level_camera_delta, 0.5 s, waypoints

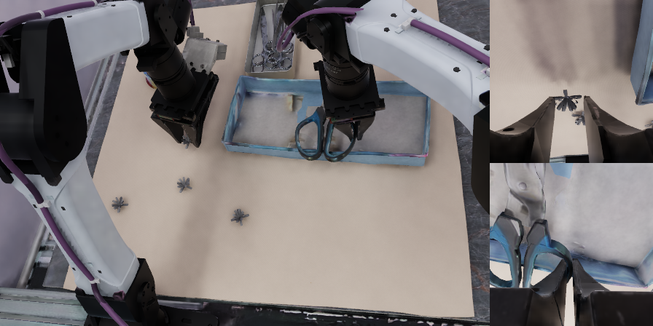R 13 652 432, 0 98 20, 100 0 3, 8. L -258 667 475, 0 100 5, 91 2 -40, 28. Camera 703, -20 84 51, 97 23 0

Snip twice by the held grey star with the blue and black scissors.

R503502497500502501492 L500500500500500500499
